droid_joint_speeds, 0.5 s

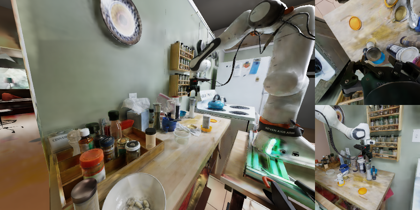R joints -17 3 -3 -122 2 127 2, 518 -190 212, 1 1 -100, 40 92 1, 88. Camera 109 742 316, 67 -72 -19, -73 -68 1

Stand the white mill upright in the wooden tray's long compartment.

[-0.01, 0.01, 0.02, 0.01, -0.01, -0.01, 0.00, 0.00]
